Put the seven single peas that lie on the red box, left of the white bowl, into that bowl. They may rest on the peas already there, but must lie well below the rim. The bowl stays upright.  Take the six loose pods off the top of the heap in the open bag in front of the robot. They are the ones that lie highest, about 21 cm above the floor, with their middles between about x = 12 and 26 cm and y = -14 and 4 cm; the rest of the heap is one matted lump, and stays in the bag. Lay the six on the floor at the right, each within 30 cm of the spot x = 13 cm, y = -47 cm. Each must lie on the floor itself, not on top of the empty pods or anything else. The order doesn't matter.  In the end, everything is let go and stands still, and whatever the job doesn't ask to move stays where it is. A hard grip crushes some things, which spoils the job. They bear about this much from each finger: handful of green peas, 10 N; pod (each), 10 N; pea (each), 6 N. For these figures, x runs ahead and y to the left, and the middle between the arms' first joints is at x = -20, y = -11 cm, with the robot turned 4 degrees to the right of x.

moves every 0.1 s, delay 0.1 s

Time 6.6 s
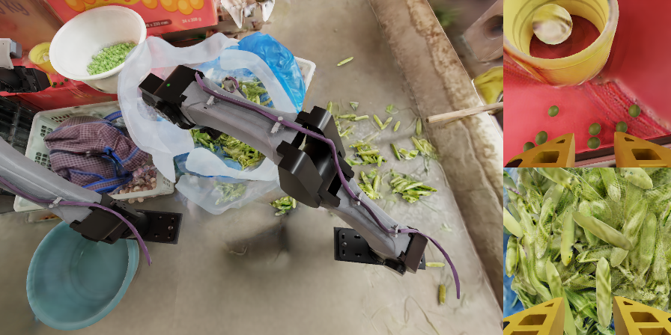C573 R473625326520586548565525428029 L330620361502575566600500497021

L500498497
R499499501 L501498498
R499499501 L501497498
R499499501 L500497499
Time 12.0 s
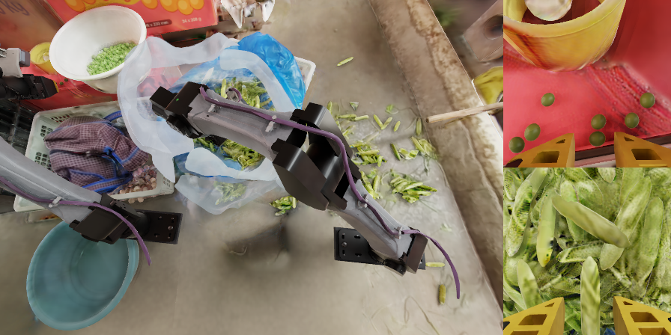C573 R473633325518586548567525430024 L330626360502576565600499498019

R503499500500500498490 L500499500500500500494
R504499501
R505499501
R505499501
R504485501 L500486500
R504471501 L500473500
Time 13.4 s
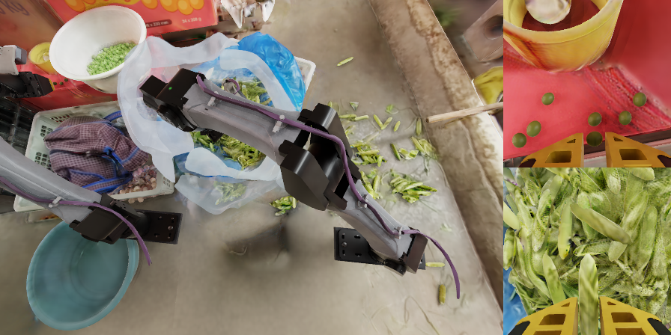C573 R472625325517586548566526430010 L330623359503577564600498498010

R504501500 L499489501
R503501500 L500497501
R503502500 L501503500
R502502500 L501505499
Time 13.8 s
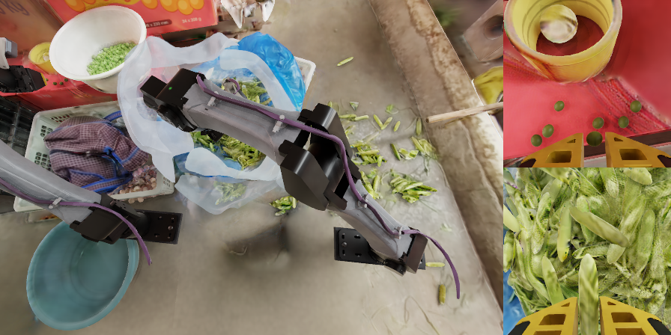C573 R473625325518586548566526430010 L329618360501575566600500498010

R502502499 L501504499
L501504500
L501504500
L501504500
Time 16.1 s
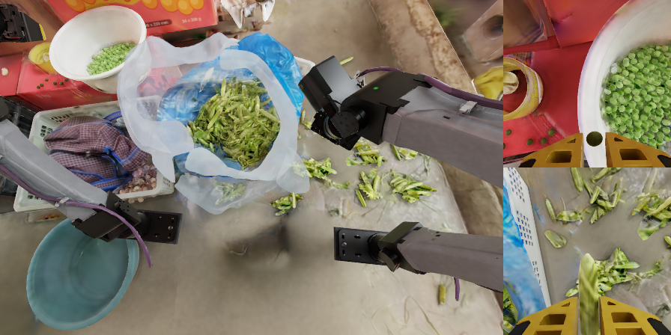C573 R548616311523588541583504445010 L357592371504583555600498497010

R529546524503479503500 L537506507493491502500
R519552532505478503500 L534515506493491502500
R501559542506478504500 L528524508493491502500
R490566548506479503500 L522528509495492503500
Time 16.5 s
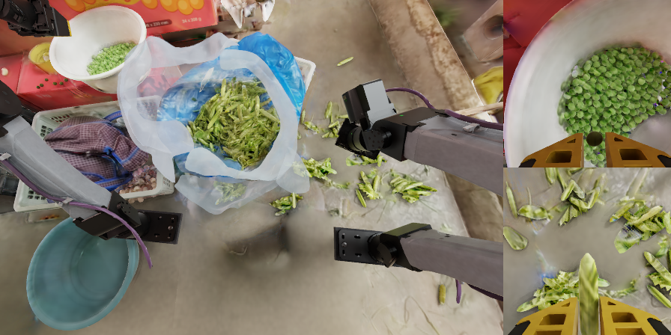C573 R564633310520591537590498456010 L372595374503588548600497499010

R477567552508480504500 L514527511498492504500
R471564554510482504500 L509528513499493504500
R470559552511485505500 L504526512500493504500
R469554553512487505500 L501526513501494505500
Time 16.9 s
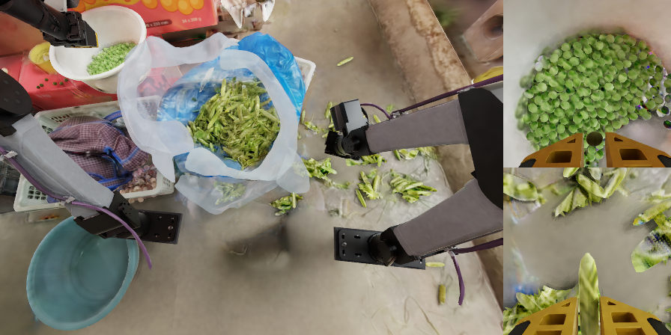C573 R563662316517593533596492472010 L381604375503591542600496501010

R470544552513490506500 L499529511500494504500
R471540545513491506500 L498530509500495504500
R476532535511493506500 L496528509500495503500
R480528528509494506500 L495529508500496503500
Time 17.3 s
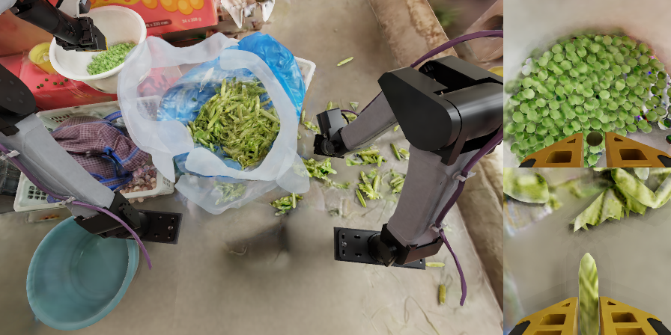C573 R559675324515592537597493477010 L383608376502591542600497503010

R484518523508495506500 L495525507500496503500
R484512521507495506500 L495525506499496503500
R485507518507496506500 L495522505499497503500
R486506517506496506500 L496520505499497503500
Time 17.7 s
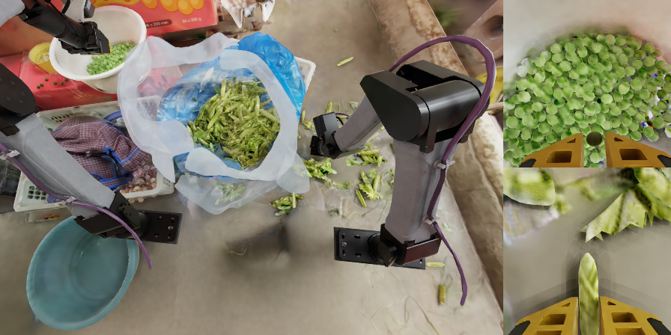C573 R558680326515591540597494479010 L383611377501590543600497504010

R487506514505496506500 L496520504499497502500
R487506513504496505500 L496519504498497502500
R487506512504497505500 L496518504498497502500
R488506512504497505500 L496518504498497502500
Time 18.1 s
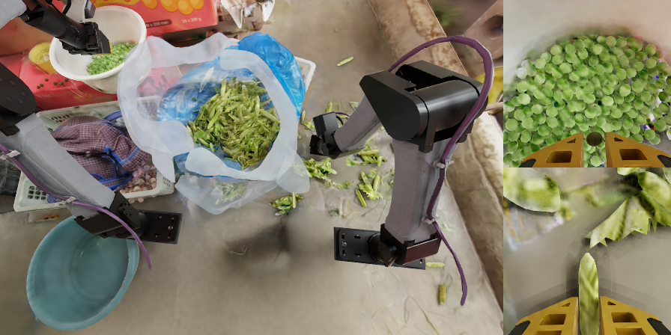C573 R558681327514590541598495479010 L383611377500590544600498504010

R489505510504497505500 L496516503498497502500
R491501508503498504500 L497512501
R494499507503499502500 L498506500
R496498505
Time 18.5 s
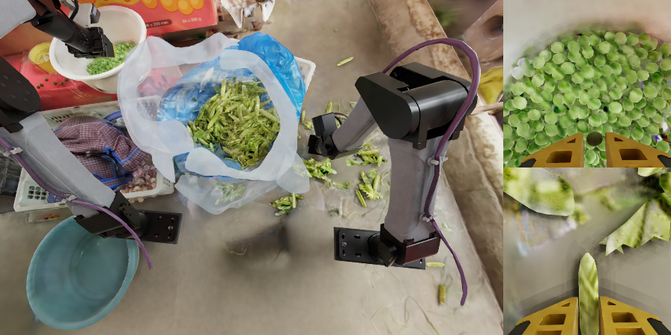C573 R555682329509590543598499481010 L382616378498591542600500507010

R498499503
hold
R502501498
R502501498
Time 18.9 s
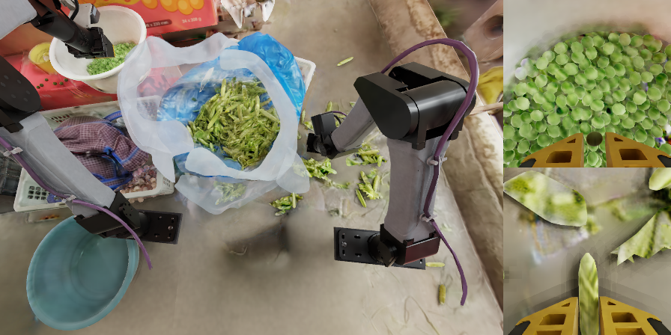C573 R554682330508589545598500482010 L382616378497591542600500507010

R502501498
R502501498
R502501498
R502501498
R502501498
R502501498
R502501498499500500519 L501500499500501500511
R502500498499500500519 L501500499500501500511
R502500499499500500511 L501500500500501500507
hold
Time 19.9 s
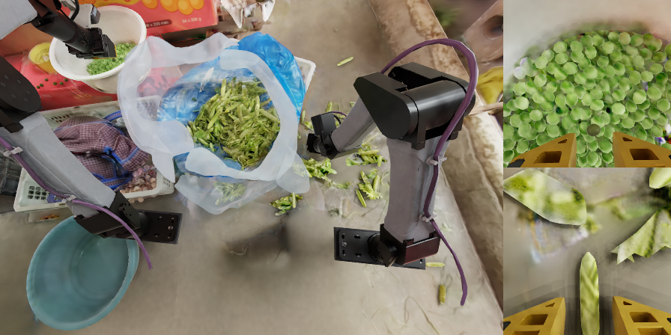C573 R554682330508589545598500482028 L382616378497591542600500507020

hold
hold
R502487498 L497493499500500500500
R503474498500500500500 L495486498
R506452496502501499500 L492477497500497500500
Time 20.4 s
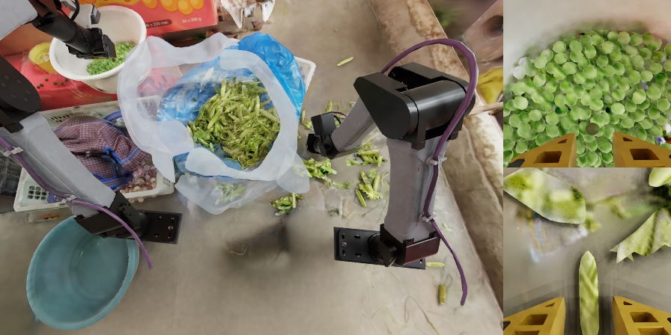C573 R554682329509590543598499482028 L382616378497591542600500507020

R509430498504501499500 L489467496500496500500
R512416497507501499500 L484457493500493500500
R516414493506502498500 L479454488499490499500
R516419483505502497500 L471454481498486499500
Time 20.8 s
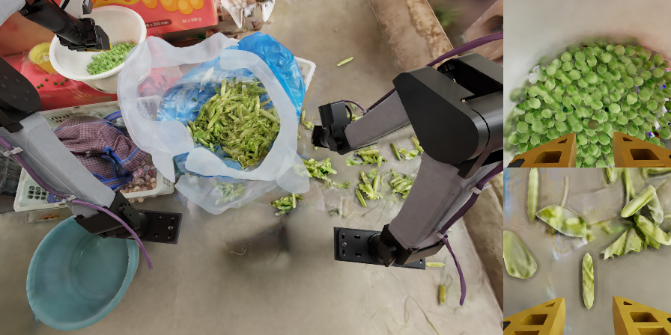C573 R555662330507587549598502482028 L381608379496590543600500508020

R515423477503502495500 L466455476497484499500
R505427474502502495500 L462461471496482498500
R496429473502503494500 L460466468495481498500
R477436476502503494500 L457478465494480497500
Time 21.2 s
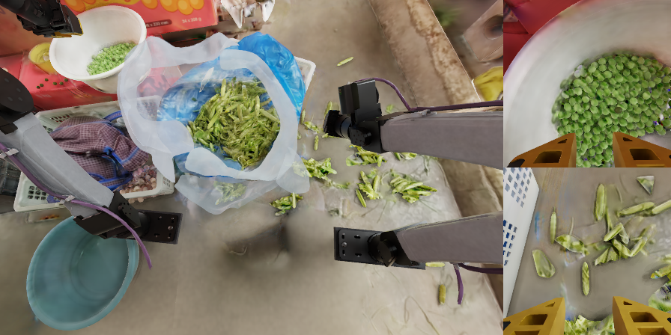C573 R556635327509582557598503481028 L371594376491589544598500520020

R462438482505505495500 L456488464493480497500
R450445490507507496500 L455498463493479496500
R447451491509510497500 L454503464494479497500
R445460494510511497506 L454508467495479498500
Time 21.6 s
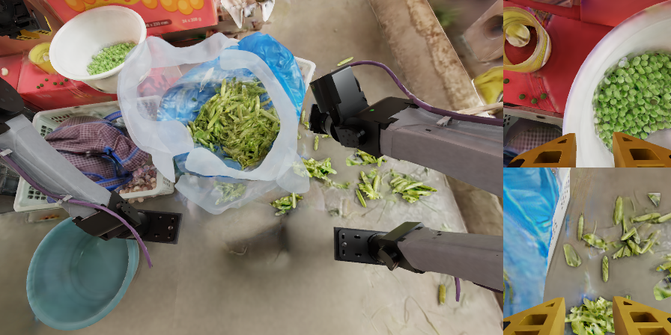C573 R539618323509579561599500486028 L358590368485591539593499537020

R444471497509512497506 L453510470496479498500
R443482498509513496500 L454517475496480498500
R442484500510513496500 L455523479497480499500
R440487501511512497500 L458527487498481499500
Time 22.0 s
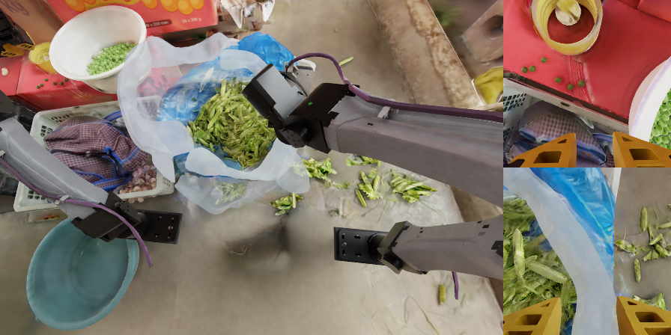C573 R515610322512574566599499483033 L344595360481593532584499554020

R439488501512511497500 L461528494499482501500
R440494500511510497500 L467531503500484501500
R440499499511509496500 L471530508501485502500
R444507499510509495500 L475524512502487503500
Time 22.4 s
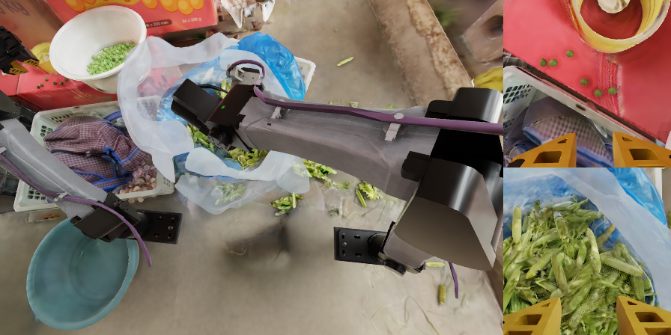C573 R485610323515567572598502479033 L335609358480595524575500566020

R448513498509508495500 L478517513503488504500
R461520500508508494500 L481512512504490505500
R472523501507507494500 L484510510504491504500
R489523506506506493500 L486509507503493504500
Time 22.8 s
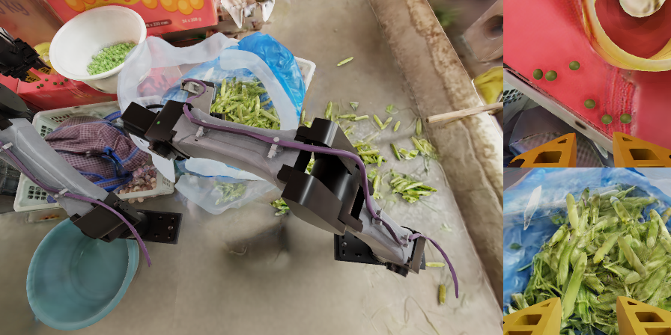C573 R466617323517564575597503476033 L332616361477595523570500571020

R500522511505506493500 L489513505502494503500
R508515511505505494500 L491513502500495502500
R509508510505504496500 L493512500500496501500
R510501507504503496500 L494508500500497501500
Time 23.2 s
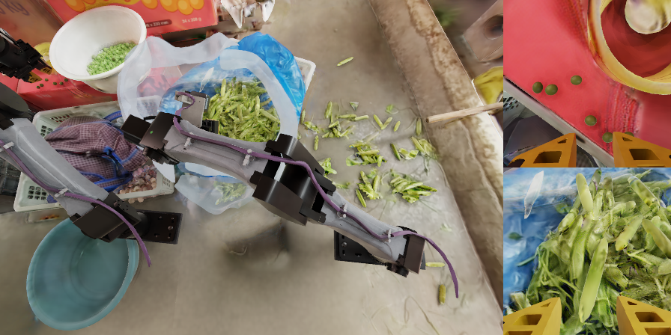C573 R461625325520562576597500474033 L330618362475594524568499573020

R509498507504503497500 L495505500500497501500
R509499507504503497500 L495503499500497501500
R509499507504503497500 L495503499500497501500
R509499507504503497500 L495503499500497501500
R509499507504503497500 L495503499500497501500
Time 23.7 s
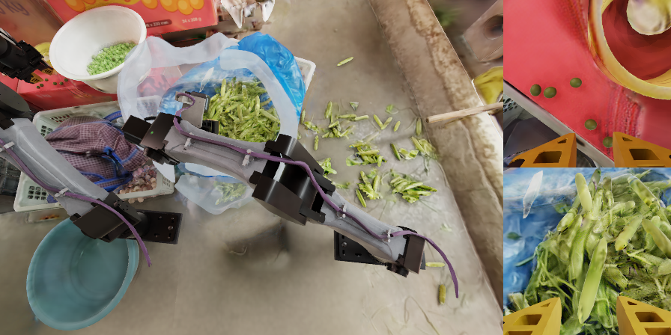C573 R461625325521561576596500474033 L330619363475594524568499573020

R509500506503503497500 L496504498
R507501504502502498500 L497503498
R505502501 L498502498
R503502499 L498501499
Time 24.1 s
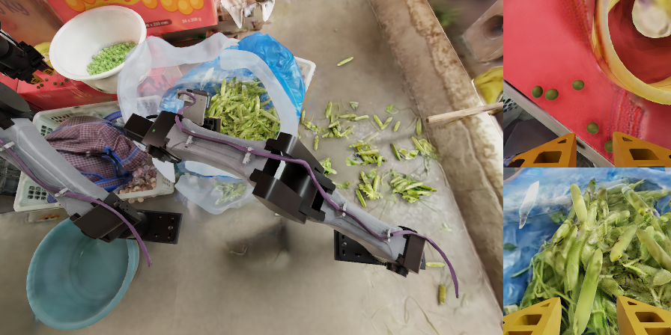C573 R463624327523559578596500472033 L329620362474594524566500575020

R502502498
R501502498
hold
hold
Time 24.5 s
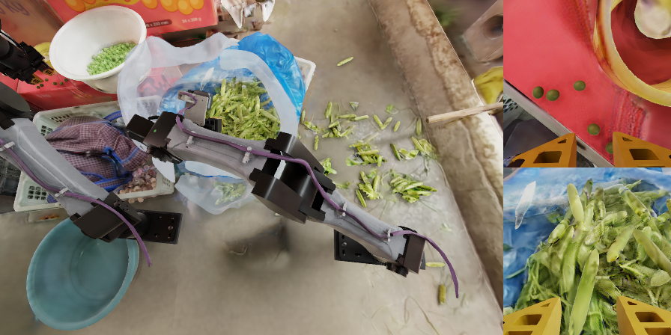C573 R464625327524558578596498471033 L329620362473593523566500575020

R498498499
R498497500
R498497500
R498497500
R498497500
R499504503 L500507500
R499509506 L499513500
R499513508 L499517499
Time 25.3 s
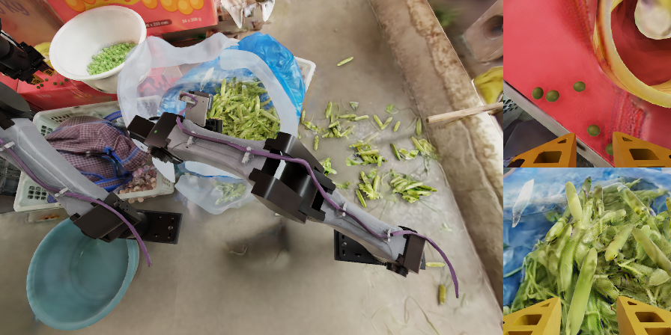C573 R464626327525558577596498471033 L329621362473594523566500575020

R500515510 L499514500
R500516510 L497510501
R500515509 L497506502
R499516507 L497503502
